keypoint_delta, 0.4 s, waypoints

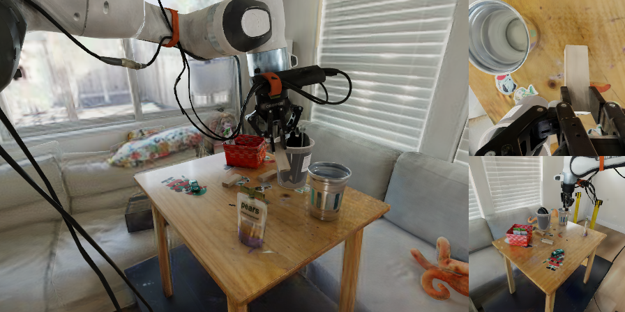R 101 226 620, 15 99 -2, -98 15 -16, 25. Camera 402, -1 38 93, 100 2 0

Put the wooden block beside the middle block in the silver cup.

R593468426441493585489480600
